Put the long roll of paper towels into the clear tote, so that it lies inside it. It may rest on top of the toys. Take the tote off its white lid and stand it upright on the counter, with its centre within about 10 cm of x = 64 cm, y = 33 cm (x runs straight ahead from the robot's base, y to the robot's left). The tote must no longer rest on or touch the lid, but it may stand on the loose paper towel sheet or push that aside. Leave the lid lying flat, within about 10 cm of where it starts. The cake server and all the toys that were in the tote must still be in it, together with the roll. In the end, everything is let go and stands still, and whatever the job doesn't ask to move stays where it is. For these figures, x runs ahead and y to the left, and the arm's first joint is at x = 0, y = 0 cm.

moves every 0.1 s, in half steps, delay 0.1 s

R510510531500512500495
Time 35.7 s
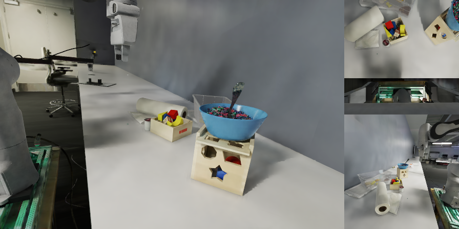C518 R460510407499600498546499411077e354447351

R522518560500524500495
R535534604500540500500
R548548641500552503500
R559558661500558506500
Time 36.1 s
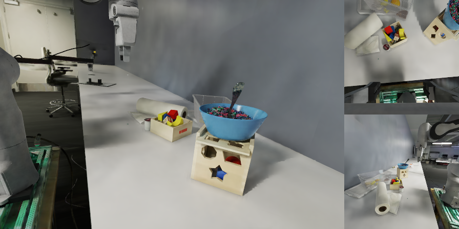C518 R462511417503600500531499405071e359445356

R567562668500560508500
R571562669500562508500
R574560666502564510500
R572560665502562510500
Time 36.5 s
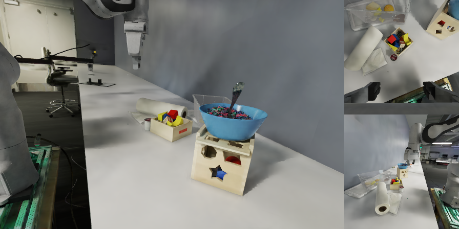C518 R469518437503600499505499400071e373440366

R571562663503562508500
R571568661502556507500
R572574656499552504500
R570586652497544503500
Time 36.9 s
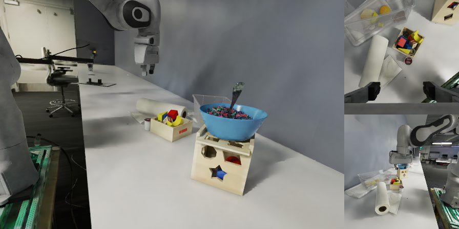C518 R477526460501600501475501403071e393440379

R567594652497538503500
R563606648497530503500
R560616646497524503500
R552604619499514501500
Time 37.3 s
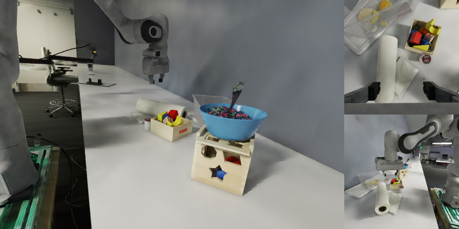C518 R484538480500600500457501410071e413447391

R545592594499508501500
R534558558
R524530530
R516510515
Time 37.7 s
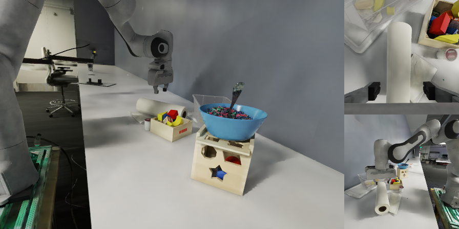C518 R489551493498600501454500411071e425457400

R510500507496504496500
R507502504496504496500
R504504501496502496500
R501506501
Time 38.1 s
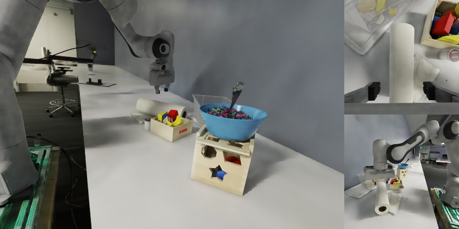C518 R491551494499600501453501412071e426458401

R501506501
R501506501
R501504501
R503504503
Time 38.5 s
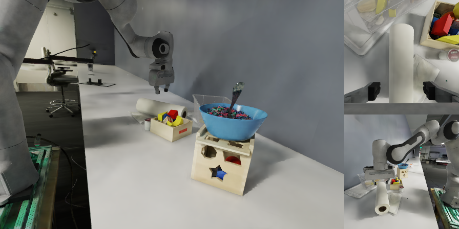C518 R490551494500600500453500412071e426458402

hold
hold
hold
hold
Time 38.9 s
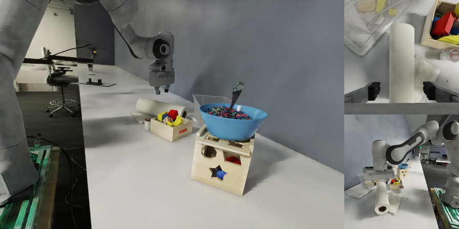C518 R491552494500600500453500412071e426459402

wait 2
R503520497500502500500
R506542497
R506562497
R507574498
R504572501
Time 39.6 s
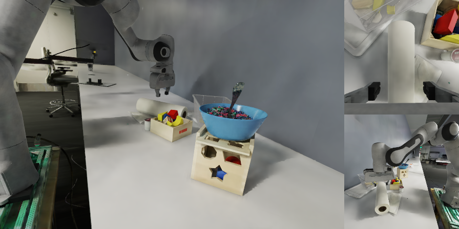C518 R491556494499600498452498412071e428460403

R501566501
R500556500
R499550499
R499548499
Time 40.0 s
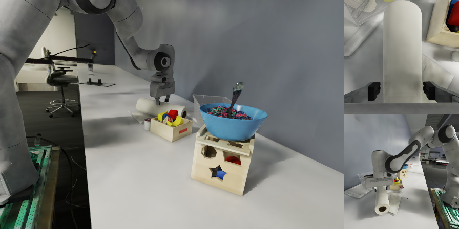C518 R492566494499600498452498412071e431464406

R497550497
R497550497
R497558497
R497554497
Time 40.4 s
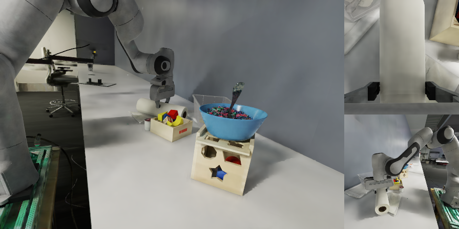C518 R492570494500600498452498412073e432466407

R497552497
R496550499
R496548499
R496548499
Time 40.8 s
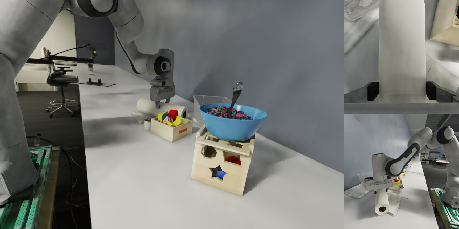C518 R492571494500600498452498412073e432466407

R496548499
R496546499
R494546497
R494546497504502501460
R494546497504502501460
R494544497504502501460
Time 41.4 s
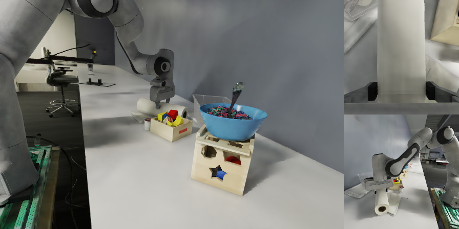C518 R492571494500600498452498412071e432466407

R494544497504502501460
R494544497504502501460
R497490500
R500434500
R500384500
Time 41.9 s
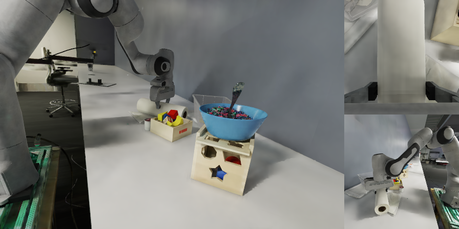C518 R493570494500600498452498412071e432465407

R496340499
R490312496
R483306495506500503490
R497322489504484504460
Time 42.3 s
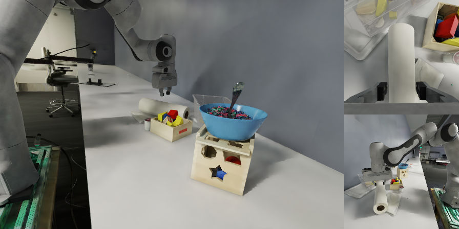C518 R495550495502600497450499413037e428461404

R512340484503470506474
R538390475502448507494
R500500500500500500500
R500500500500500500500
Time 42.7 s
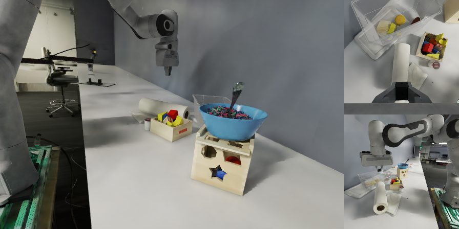C518 R498527493505600496461498408000e423455401

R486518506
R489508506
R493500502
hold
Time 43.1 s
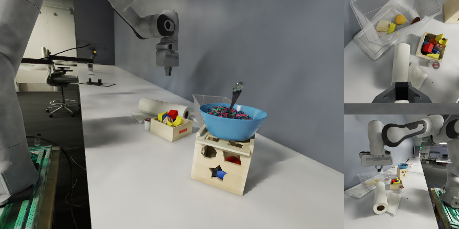C518 R497528494504600495460497408000e423456401

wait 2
R496520499503502500540
R494542500504504501540
R490576505506508503540
R486602506506510505540
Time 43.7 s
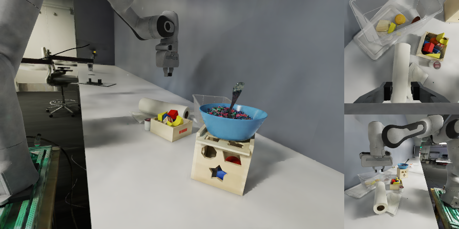C518 R497530494504600496459498409038e423456401

R485618508507512507528
R483622509509512508514
R486600509507512507500
R488578508507510507500
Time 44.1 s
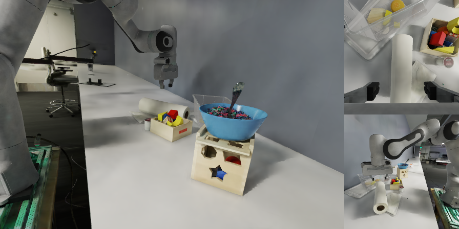C518 R496546495503600497455499411075e426459403

R490544505506506505500
R492518503506504505500
R493504502504504504500
R493500502506504503500
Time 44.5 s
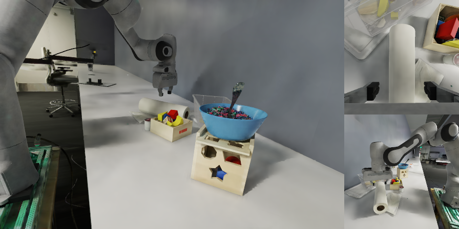C518 R495554495502600498453499412075e428461405

R493498502506504503500
R493500502504502504500
R493500499504502504500
R494500497
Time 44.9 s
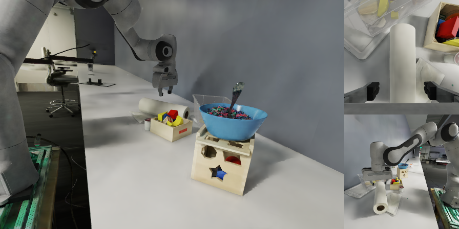C518 R495554496501600499451500413075e428461405

R496500496
R496498496
R496496496
R497496497
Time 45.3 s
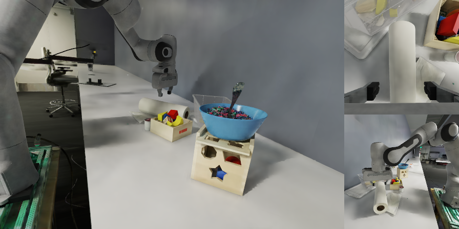C518 R494554496500600500450500413075e428461405

R499496499
hold
hold
hold
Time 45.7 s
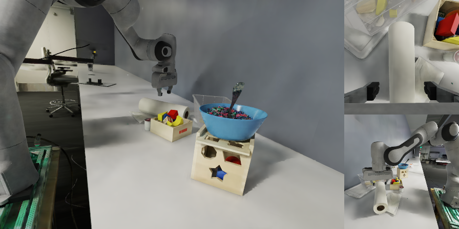C518 R494554495500600500451501413075e427460404

hold
R501526501
R500550500
R500564503
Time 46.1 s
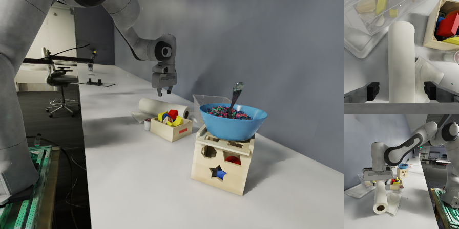C518 R494554495500600500451501413075e427460404

R502572504
R503572508
R506568511
R508566510
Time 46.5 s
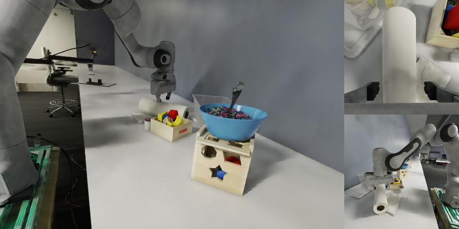C518 R493563494500600501451501413075e429462406

R508564510
R508560510
R506560508
R506548505
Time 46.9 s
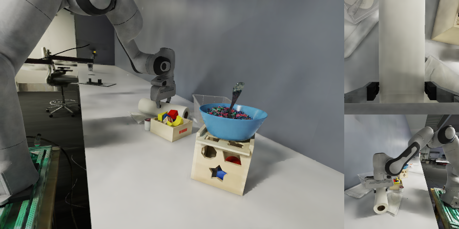C518 R493570495499600502451501413075e431465407

R506544505
R506540505
R505540507
R505538507
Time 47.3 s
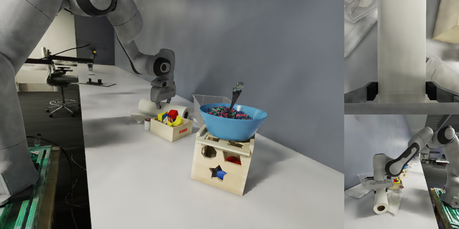C518 R493571495500600502451501413075e431465408

R505538507
R505538507
R505538507
R506546505
R505554507
R505552507
R505552507
R505552507496498499460
R505550507496498499460
R505550507496498499460
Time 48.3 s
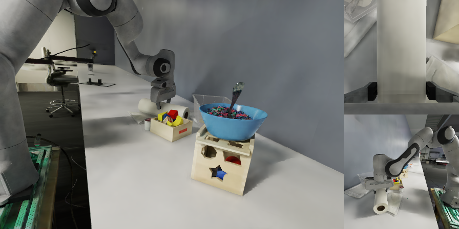C518 R494571495500600502451502413073e431465408

R505550507497498500460
R505550507497498500460
R505550507
R505550507
R505550507
R505550507
R503550506
R503550506
R503550506
R503550506
R502526504
R499502504
R497482506496494499490
R495462506496490499490
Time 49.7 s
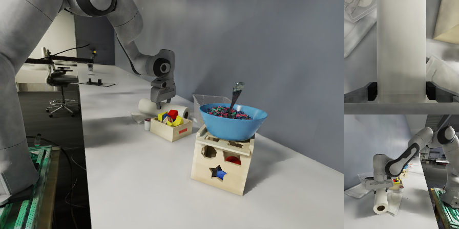C518 R494571495500600502451502413073e430465408

R488416508494482497490
R481372510493474499490
R478336510493468499490
R478320510494466497490
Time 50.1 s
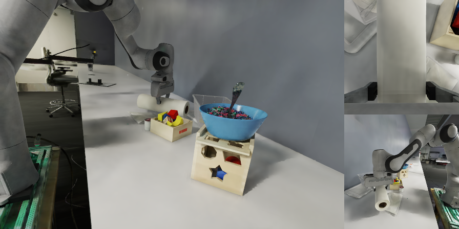C518 R492561496501600500460501408072e427462406

R499328501494452497490
R519344493491440498490
R556388480490430499490
R584426473489424498490
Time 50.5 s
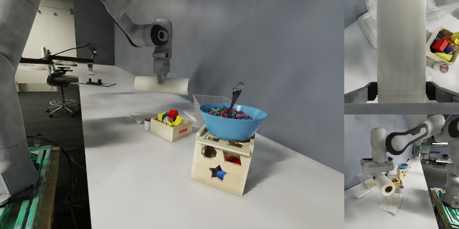C518 R490535495504600498485499401072e421455401

R610468465489420498490
R625494462488418495490
R633510463487416494490
R634518468485416492490
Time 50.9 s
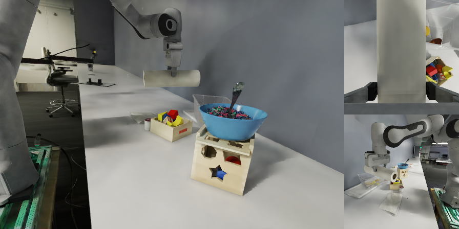C518 R503527489506600497528496404072e423455399

R637518470485416492490
R636514472488416492490
R639512472488418492490
R640510470488418492490
